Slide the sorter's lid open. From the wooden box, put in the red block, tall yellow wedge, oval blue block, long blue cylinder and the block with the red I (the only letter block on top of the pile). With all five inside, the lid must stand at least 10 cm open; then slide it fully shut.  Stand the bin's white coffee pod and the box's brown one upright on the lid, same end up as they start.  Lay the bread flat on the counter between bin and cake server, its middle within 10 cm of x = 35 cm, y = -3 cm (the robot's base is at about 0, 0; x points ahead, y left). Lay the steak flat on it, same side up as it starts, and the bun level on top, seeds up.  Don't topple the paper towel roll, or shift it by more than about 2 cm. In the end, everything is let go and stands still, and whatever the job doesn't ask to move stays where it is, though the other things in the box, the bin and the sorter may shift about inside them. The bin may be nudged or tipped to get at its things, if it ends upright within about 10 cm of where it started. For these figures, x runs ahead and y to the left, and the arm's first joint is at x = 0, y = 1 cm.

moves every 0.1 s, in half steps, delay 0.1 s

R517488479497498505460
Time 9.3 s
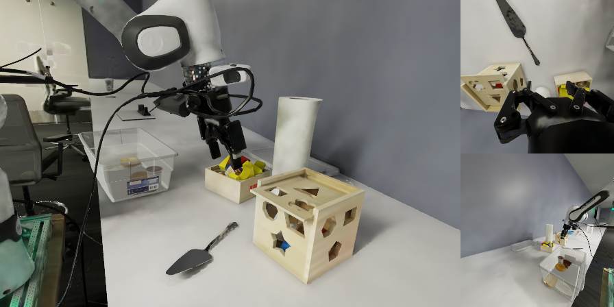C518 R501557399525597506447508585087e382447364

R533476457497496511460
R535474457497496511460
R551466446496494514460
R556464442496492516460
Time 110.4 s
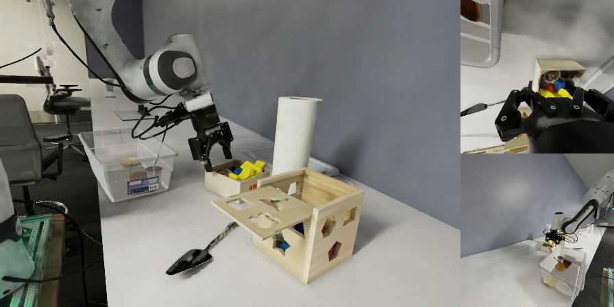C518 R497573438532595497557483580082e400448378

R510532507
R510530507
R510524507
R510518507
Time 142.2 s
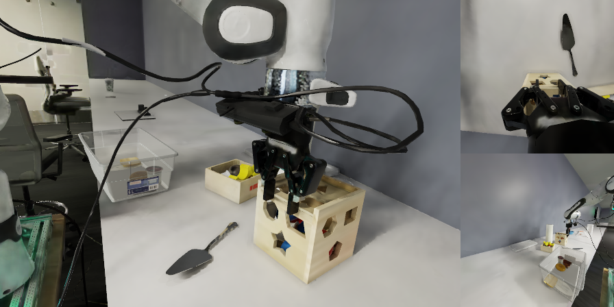C518 R524559361500600499439500579053e413451370

hold
hold
hold
hold
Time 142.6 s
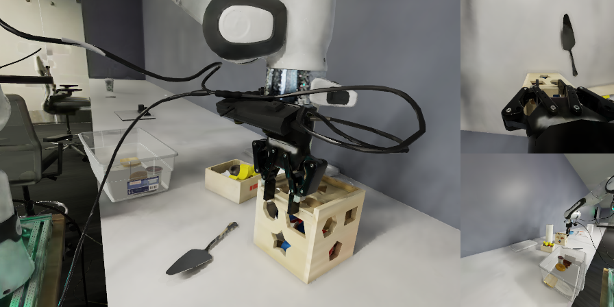C518 R525559361500600500439500579053e413451370

R488488495500500500460
R480476487500500500460
R478446490500500500460
R476420495500500500460
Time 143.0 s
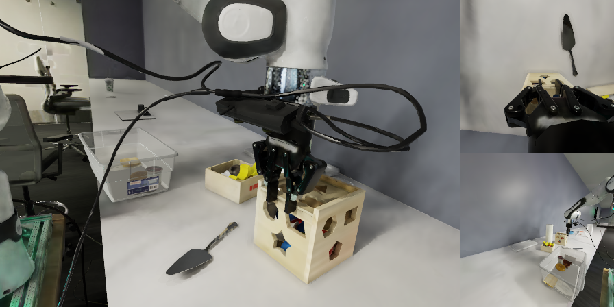C518 R524558361500600500439500579035e412451369

R475422515499502498469
R476438532498504499479
R472470556496506499488
R469496573496510501500
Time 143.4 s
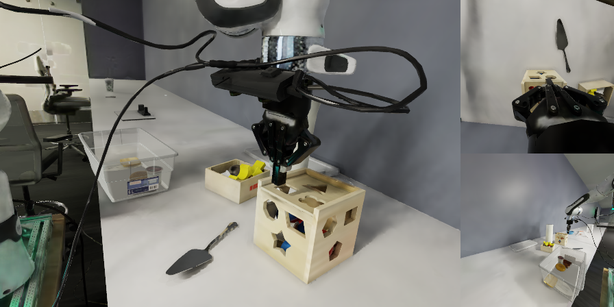C518 R523548363502600502439499579002e407449368

R467514587496512501500
R466518570496510501500
R468520570495512497500
R469518571494512495500
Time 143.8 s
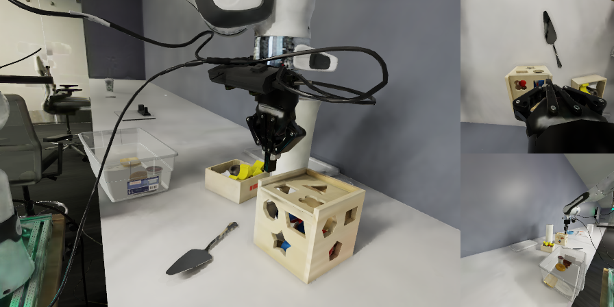C518 R520548376500600503441498581000e405449369

R468518578496514495500
R473514564496512495500
R473516566496512495500
R472516568496512493500
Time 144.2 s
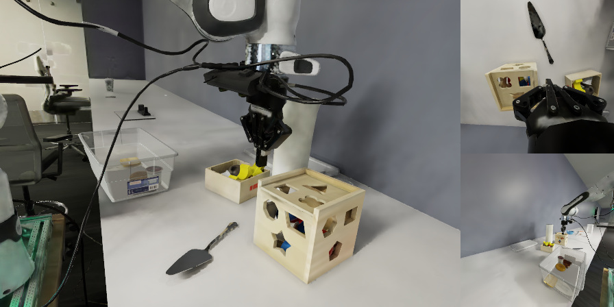C518 R518550388501600503444498583000e404448370

R471520579498512492500
R475516564496512493500
R473516564496512495500
R474516568498512494500
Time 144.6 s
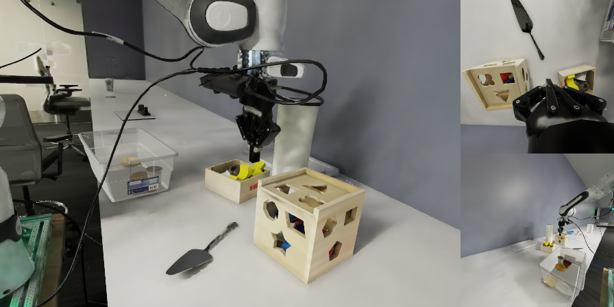C518 R515552400502600503447498585000e403448372

R472518577498512492500
R476516563498512492500
R475518565498512494500
R476520569498512494500
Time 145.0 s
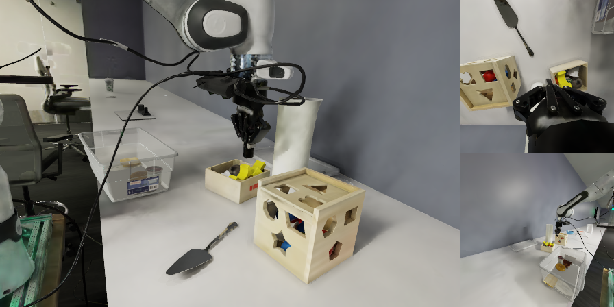C518 R513554411504600504450499587000e403448373

R476522578498514494500
R481522564496512495500
R483530565496512495500
R484536567496512495500
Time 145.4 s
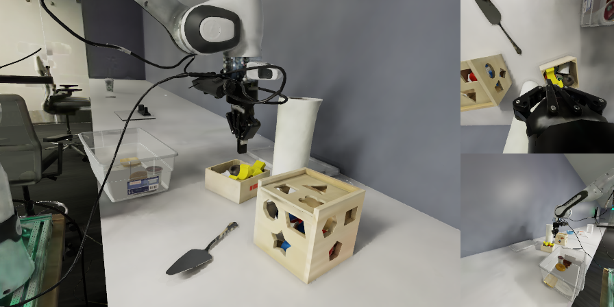C518 R509555423505600505453498588000e403448375

R485542571496512495500
R486538560496512495500
R490540551496510495500
R493536540496510493500
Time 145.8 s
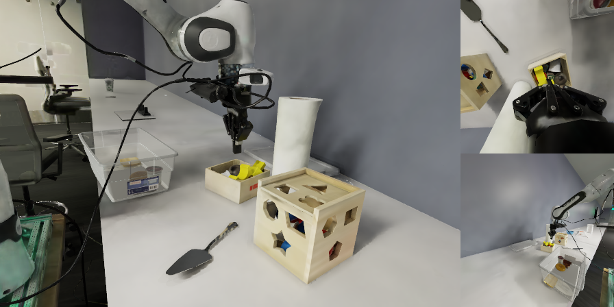C518 R507559432506600505456498590000e405449378

R495534533496510493500
R495532526496508495500
R494530523496508495500
R495526518496506495500
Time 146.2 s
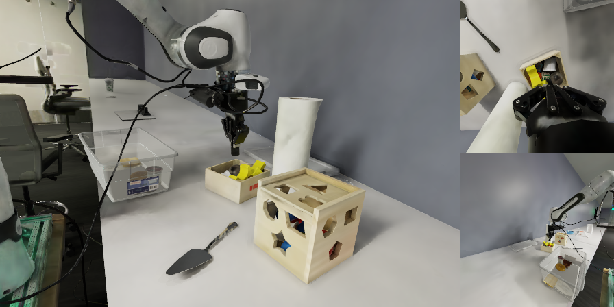C518 R506563439507600505459498591000e407450380

R496524516496506495500
R494522514496506495500
R494520514496506495500
R494520514496506495500
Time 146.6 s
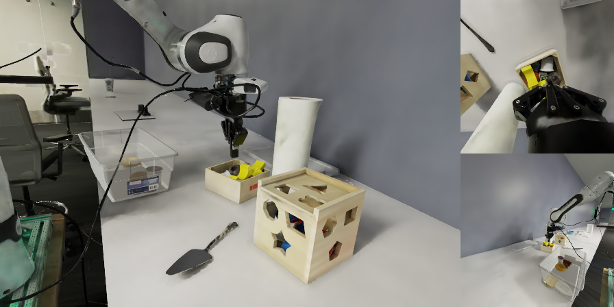C518 R506565441507600505460498592000e408450382

R496518509496506495500
R497514505497504497500
R498512501497504497500
R498510499497504497500
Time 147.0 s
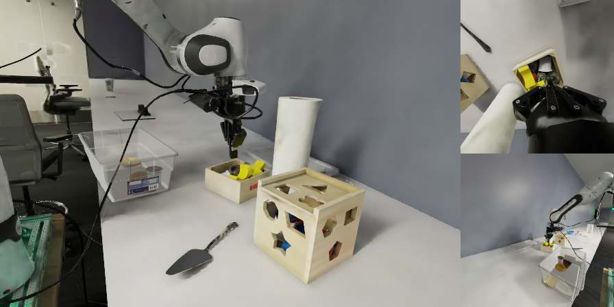C518 R505566443508600505461499592000e408451382

R498510501497504497500
R498510501497504497500
R498510499
R498508499
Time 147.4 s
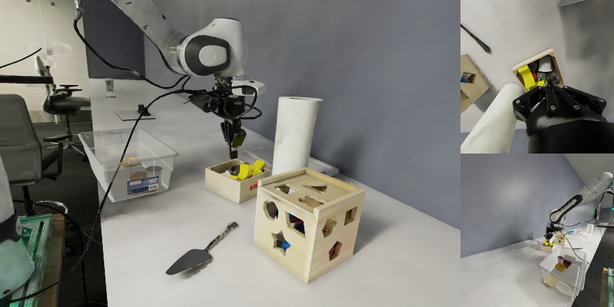C518 R505566443508600504462499592000e409451383

R499504496
R501500496
R501498496
hold
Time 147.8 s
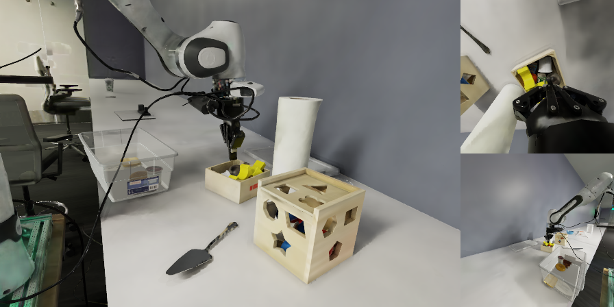C518 R505567443509600503462500593000e409451383

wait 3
R500506500
R502514501
R502526501
R504538501
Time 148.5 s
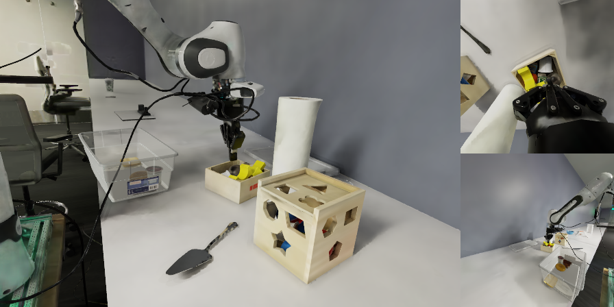C518 R505568443509599503463500593000e409451383

R504544501
R504542501
R502534501
R502528501
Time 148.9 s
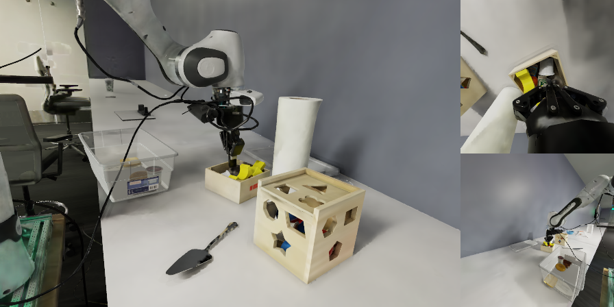C518 R505573443509599503462500593000e411452384

R502524501
R502520501
R502520501
R504522501
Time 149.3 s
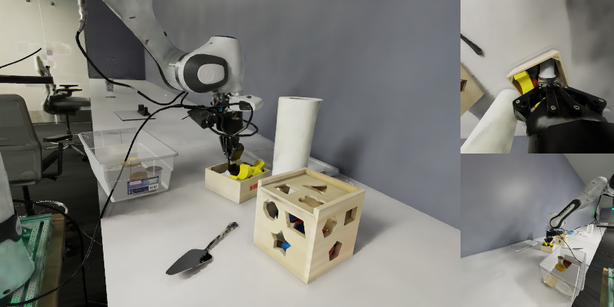C518 R505576443509599503462500593000e412452385

R504520501
R504516501
R504512501
R502508501
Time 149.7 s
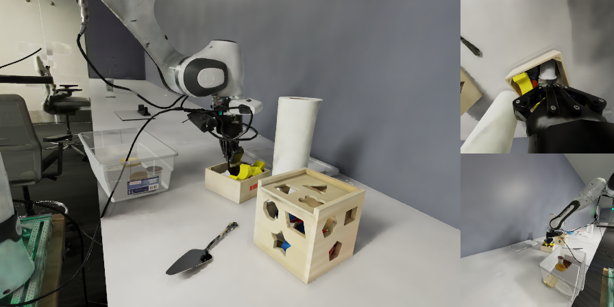C518 R505578443509599503462500593000e413453386

R502506501
R502504501
R502502501
hold
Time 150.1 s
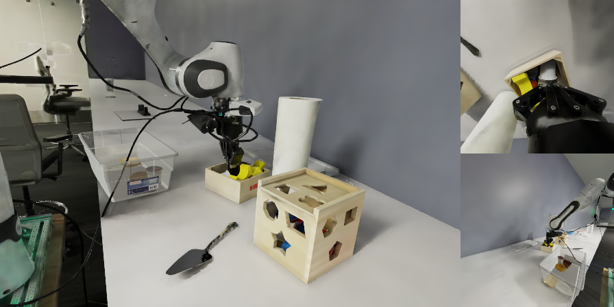C518 R505579443509600503462500593000e414453386

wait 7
R500496500
R498492499
R493490498
R490486495
R488482493
R486478494
R481472491
R476470490
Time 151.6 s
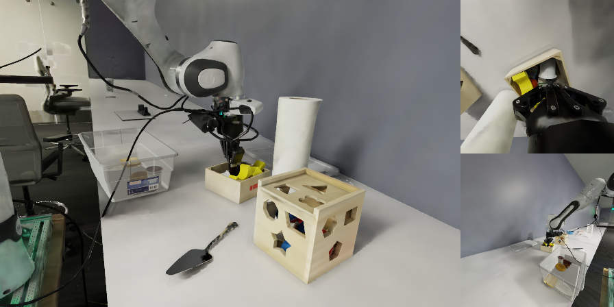C518 R506578443510599504462500593000e413453386

R471472487
R466474485
R462478484
R460482482
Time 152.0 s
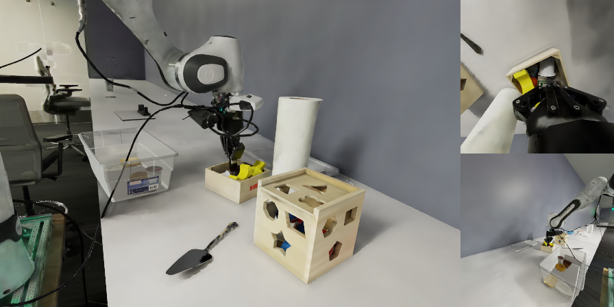C518 R506576444511599504462500593000e412452385

R457484481
R455486482
R453488482
R453488482
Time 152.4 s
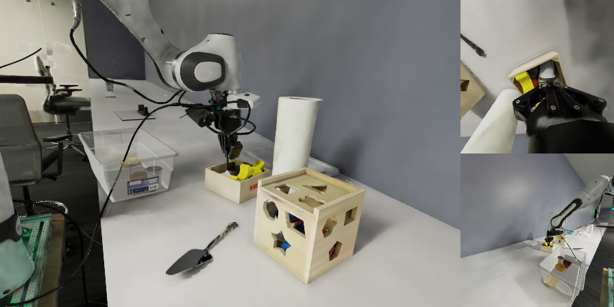C518 R504575442510599504462500593000e410451384

R453490482
R456490484
R461490486
R465490487
